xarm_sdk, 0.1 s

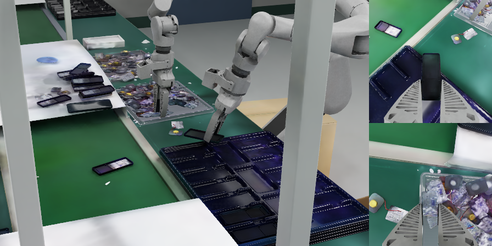R 514 -142 31, 4 -5 -100, 12 -99 6, 39. L 465 231 89, 23 -28 -93, -76 -65 1, 50. Camera 1126 1698 837, -33 -85 -40, -93 36 0
right.set_servo_cartesian([514.4, -142.4, 30.7, 176.7, -2.0, 6.8])
right.set_gripper_position(278)
left.set_servo_cartesian([465.0, 230.6, 89.5, 179.3, -21.4, -49.1])
left.set_gripper_position(351)

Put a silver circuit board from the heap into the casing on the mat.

right.set_servo_cartesian([514.5, -142.3, 30.7, 176.7, -2.0, 6.8])
right.set_gripper_position(217)
left.set_servo_cartesian([454.6, 198.1, 95.1, 179.8, -21.7, -54.0])
left.set_gripper_position(279)
